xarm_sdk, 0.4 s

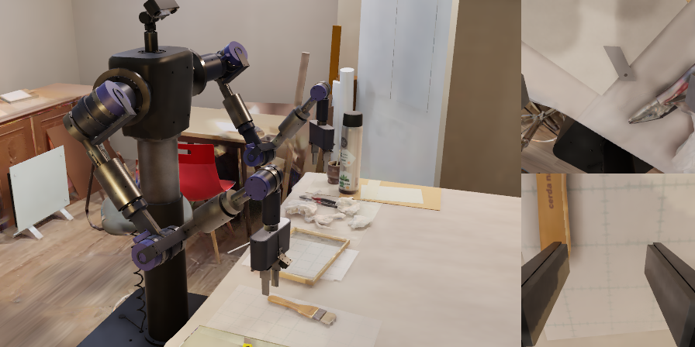R 511 -423 77, 0 -1 -100, -16 -99 1, 43. L 414 460 115, 0 -2 -100, 64 -77 2, 90. Camera 943 -1674 876, -32 88 -34, 94 34 0
right.set_servo_cartesian([511.1, -422.8, 77.2, 179.6, 0.0, -9.0])
right.set_gripper_position(403)
left.set_servo_cartesian([414.0, 460.1, 115.5, 179.1, 0.7, 39.7])
left.set_gripper_position(849)

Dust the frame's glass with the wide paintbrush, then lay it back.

right.set_servo_cartesian([559.8, -393.8, 64.5, 180.0, 0.2, -13.4])
right.set_gripper_position(398)
left.set_servo_cartesian([414.0, 460.1, 115.4, 179.0, 0.7, 39.8])
